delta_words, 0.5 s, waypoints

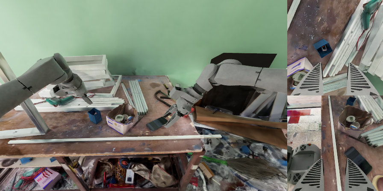R 135 480 482, -50 86 3, 7 0 100, 71. L -359 427 634, -1 83 55, -51 -48 71, 79. Base. Camera 655, 1 54 84, 100 -1 0

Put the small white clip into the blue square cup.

done
